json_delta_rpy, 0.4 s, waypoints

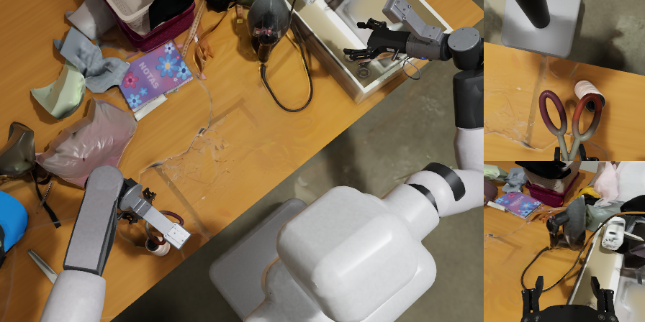R 365 -427 263, 77 30 -57, 38 -92 3, 70. L 373 224 169, 0 0 -100, -24 97 1, 27. Camera 103 146 1241, 20 -16 -97, -63 -78 0

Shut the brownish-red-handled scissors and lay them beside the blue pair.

{"left": {"position": {"x": -0.1, "y": 58.7, "z": 9.5}, "rotation": {"roll": -0.1, "pitch": -0.5, "yaw": -0.3}, "grip": 0.00}}
